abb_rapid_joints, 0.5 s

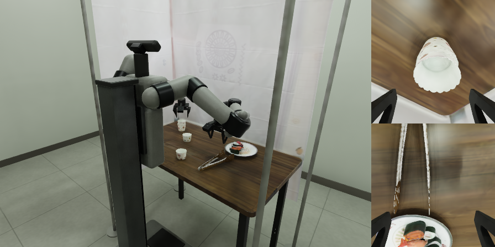R joints -8 66 -13 -134 -28 -47 -93, 337 -175 126, 0 2 -100, 11 99 2, 89. L joints -48 37 -39 -67 -48 -42 -70, 546 265 113, 11 6 -99, -58 82 -2, 78. Camera -627 -767 625, 72 61 -34, 65 -76 0
T_ROB_R: MoveAbsJ [-8.2,65.9,-13.0,-134.2,-28.1,-47.4,-92.7], vmax, fine, tool0;
T_ROB_R: g_MoveTo 89.0;
T_ROB_L: MoveAbsJ [-48.4,37.1,-38.5,-66.7,-47.6,-42.5,-70.2], vmax, fine, tool0;
T_ROB_L: g_MoveTo 77.8;

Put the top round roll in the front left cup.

T_ROB_R: MoveAbsJ [-23.9,45.3,-22.8,-106.6,-40.9,-37.1,-92.4], vmax, fine, tool0;
T_ROB_R: g_MoveTo 48.7;
T_ROB_L: MoveAbsJ [-52.5,47.3,-36.7,-73.7,-36.5,-46.2,-78.3], vmax, fine, tool0;
T_ROB_L: g_MoveTo 78.9;
